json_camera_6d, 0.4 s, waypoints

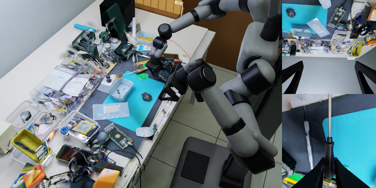R 76 -107 1462, 0 67 74, -60 59 -54, 17. L 88 -18 978, -54 40 74, -36 69 -63, 89. Camera 1068, 1 -66 -75
{"right": {"position": [0.076, -0.107, 1.462], "rotation": [0.803, 0.444, -0.398, -0.596, 0.595, -0.539], "gripper": 0.017}, "left": {"position": [0.088, -0.018, 0.978], "rotation": [0.759, 0.609, 0.231, -0.359, 0.688, -0.631], "gripper": 0.089}}

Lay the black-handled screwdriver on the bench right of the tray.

{"right": {"position": [0.076, -0.116, 1.470], "rotation": [0.813, 0.438, -0.383, -0.582, 0.598, -0.551], "gripper": 0.011}, "left": {"position": [0.088, -0.018, 0.978], "rotation": [0.759, 0.609, 0.231, -0.359, 0.688, -0.631], "gripper": 0.089}}
